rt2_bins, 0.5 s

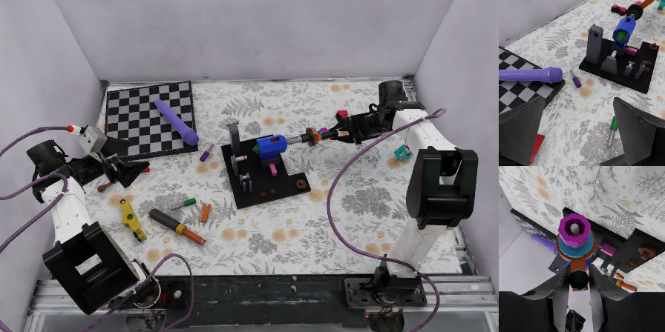R 420 -212 139, 40 46 -80, -82 -21 -53, 20. L 299 323 235, 65 -75 -9, -76 -66 1, 79. Camera -181 24 963, 51 2 -86, 0 -100 -2

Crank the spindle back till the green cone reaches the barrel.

0 131 127 62 128 125 129 239 128 128 128 128 128 128 37
